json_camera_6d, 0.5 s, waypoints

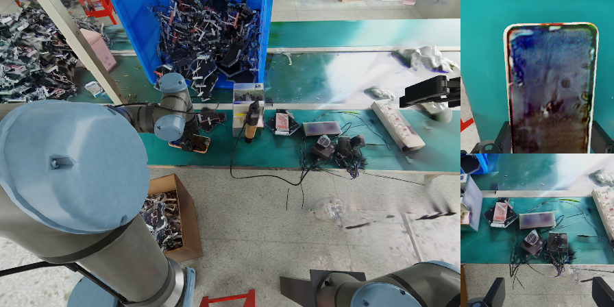R 386 -100 399, 6 3 100, 100 1 -6, 88. L -152 -45 846, 3 50 86, 23 -84 48, 76. Camera 738, -4 -50 -87
{"right": {"position": [0.386, -0.100, 0.399], "rotation": [0.008, -1.000, 0.028, 0.998, 0.006, -0.057], "gripper": 0.088}, "left": {"position": [-0.152, -0.045, 0.846], "rotation": [-0.972, -0.183, 0.146, 0.232, -0.844, 0.483], "gripper": 0.076}}

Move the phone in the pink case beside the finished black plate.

{"right": {"position": [0.386, -0.100, 0.399], "rotation": [0.008, -1.000, 0.028, 0.998, 0.006, -0.057], "gripper": 0.088}, "left": {"position": [-0.154, -0.057, 0.827], "rotation": [-0.972, -0.183, 0.145, 0.231, -0.846, 0.480], "gripper": 0.060}}
